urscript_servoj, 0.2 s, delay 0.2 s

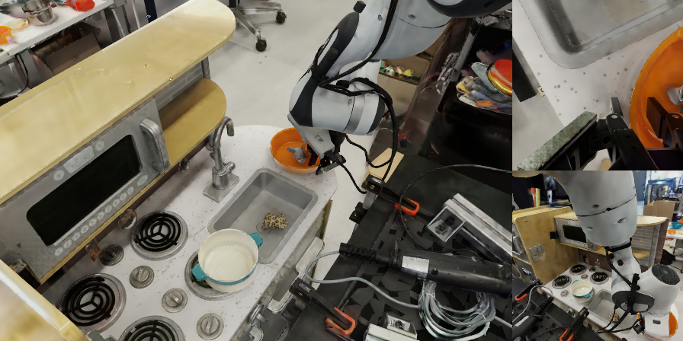R joints -25 67 1 -97 35 167 52, 547 -261 97, 15 9 -99, 93 -36 11, 31. Camera 236 403 867, 41 -53 -74, -79 -61 0
servoj([-0.4385, 1.1676, 0.0144, -1.6964, 0.6064, 2.9167, 0.9100])
rq_move(166)

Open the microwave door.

servoj([-0.4288, 1.1584, 0.0053, -1.7014, 0.6044, 2.9048, 0.9188])
rq_move(168)
